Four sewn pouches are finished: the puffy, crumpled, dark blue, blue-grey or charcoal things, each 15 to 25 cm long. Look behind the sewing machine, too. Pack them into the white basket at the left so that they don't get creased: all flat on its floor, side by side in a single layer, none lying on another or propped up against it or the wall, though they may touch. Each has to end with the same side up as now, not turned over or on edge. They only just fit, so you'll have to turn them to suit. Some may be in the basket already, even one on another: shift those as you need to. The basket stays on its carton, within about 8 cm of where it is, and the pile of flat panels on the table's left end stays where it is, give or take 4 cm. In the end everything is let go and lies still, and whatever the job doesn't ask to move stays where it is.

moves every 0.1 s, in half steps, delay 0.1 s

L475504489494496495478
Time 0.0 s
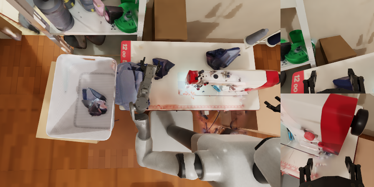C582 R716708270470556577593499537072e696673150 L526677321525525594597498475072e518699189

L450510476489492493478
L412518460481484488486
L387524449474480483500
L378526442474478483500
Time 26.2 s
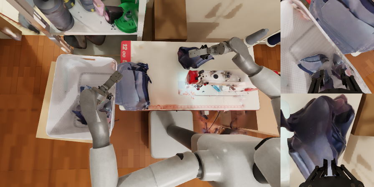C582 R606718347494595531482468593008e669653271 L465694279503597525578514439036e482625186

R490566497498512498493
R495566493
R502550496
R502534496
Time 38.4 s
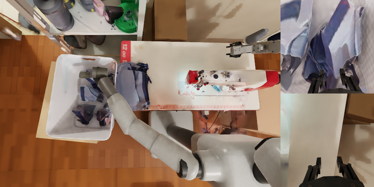C582 R648702346469590532483462591036e710640257 L444749307482598504508497600036e496664238

L488394517522478480500
L480414498531486477500
L491444489539498474500
L487468468537502474500e475524419
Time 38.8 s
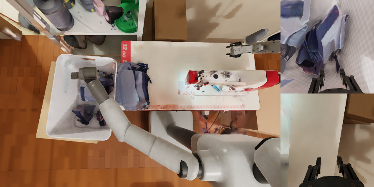C582 R648702346469590532483462591036e710640257 L443731308500597526496474597036e490662229

L489476469539504474500e497542439
L495480471543504475500
L495480471543506479500
L493476473545506493500
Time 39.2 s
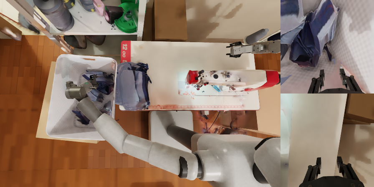C582 R648702346469590532483462591036e710640257 L442726303518583552496448585036e489669216

L493472477546506503500
L493472477534506522500
L492472485524502539500e540562434
L498472496515500546500e545560445
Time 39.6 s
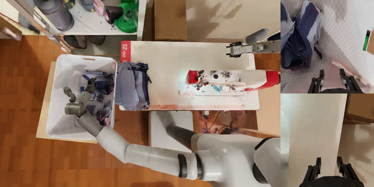C582 R648702346469590532483462591036e710640257 L440720300509569572509428569036e493678203

L500468504511498546500
L501470508505498549500
L503474508503496549500
L509470511499492548500e526520463
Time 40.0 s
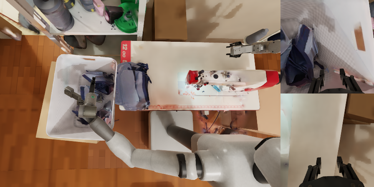C582 R648702346469590532483462591036e710640257 L439715301482564574532432566036e501687194

L511470511497488546500e524516468
L523470513494480540500
L529470513492470531500
L542468517495464511500
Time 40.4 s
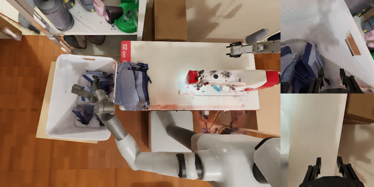C582 R648702346469590532483462591036e710640257 L440709302451558564537447576036e506692193

L549474516497460494500
L546476517490462485500
L544478517480468482500
L536480516470480480500
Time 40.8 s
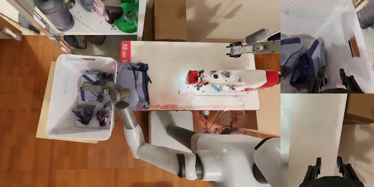C582 R648702346469590532483462591036e710640257 L451705306443569545508450586036e503686204

L517494492449486484500e330196541
L501504474440488483500e407236572
L478502461443490486500e455292573
L456498445457484491500e474342547
